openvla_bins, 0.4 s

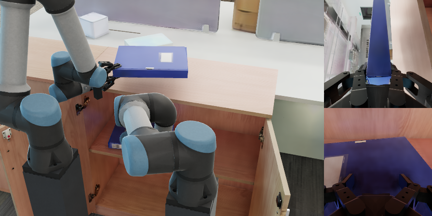R -83 144 2109, 25 1 97, 95 17 -25, 85. L -189 -158 1712, 76 -36 54, 0 83 55, 35. Camera 1336, 0 -83 -55

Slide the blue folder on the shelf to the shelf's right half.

147 131 124 128 131 129 255 128 128 128 128 128 128 0
